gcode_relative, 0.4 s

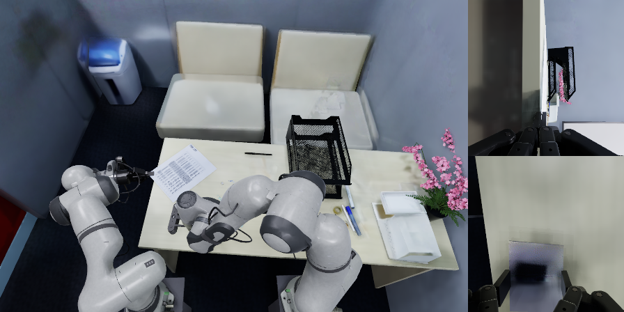R 254 127 35, 0 -1 -100, 99 -15 0, 63. L 575 380 5, 12 -99 1, 0 1 100, 2. Camera -143 -1 1271, 54 -3 -84, -2 -100 2

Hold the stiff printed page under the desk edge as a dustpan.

T1 G91 G1 X-50.2 Y-87.3 Z-2.9 A0.0 B-0.1 C2.6 S44.7
T2 G91 G1 X0.0 Y0.0 Z0.0 A0.0 B0.0 C0.0 S0.1
